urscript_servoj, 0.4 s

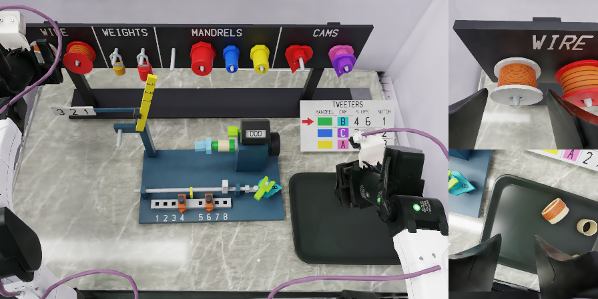R joints -6 61 58 -48 -13 -17, 268 -305 191, 62 17 -76, 27 -96 1, 47. L joints 14 105 96 -9 13 4, 550 408 297, 95 0 -30, 0 -100 0, 81. Camera -24 5 951, 46 -3 -89, -2 -100 3
servoj([-0.1067, 1.0725, 1.0075, -0.8439, -0.2341, -0.2921]) # right
rq_move(116) # right
servoj([0.2508, 1.8313, 1.6821, -0.1579, 0.2239, 0.0681]) # left
rq_move(13) # left

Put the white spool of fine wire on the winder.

rq_move(120) # right
servoj([0.2508, 1.8313, 1.6821, -0.1627, 0.2239, 0.0681]) # left
rq_move(27) # left
